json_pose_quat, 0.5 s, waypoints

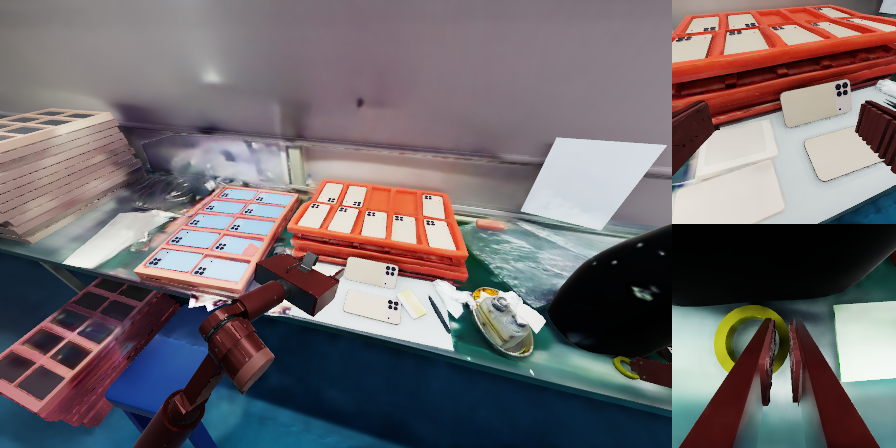R 419 -736 20, 50 -10 -86, -20 -98 0, 8. L 603 34 183, 75 -47 -46, -53 -85 1, 92. Base. Camera 219 0 646, 77 0 -64, 0 -100 0
{"right": {"position": [0.419, -0.736, 0.020], "rotation": [0.027, 0.959, -0.098, 0.263], "gripper": 0.008}, "left": {"position": [0.603, 0.034, 0.183], "rotation": [0.147, 0.822, -0.234, 0.499], "gripper": 0.092}, "base": [0.000, 0.000, 0.000]}

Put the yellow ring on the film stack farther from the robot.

{"right": {"position": [0.411, -0.735, 0.040], "rotation": [0.024, 0.960, -0.099, 0.260], "gripper": 0.001}, "left": {"position": [0.603, 0.033, 0.184]}, "base": [0.000, 0.000, -0.001]}
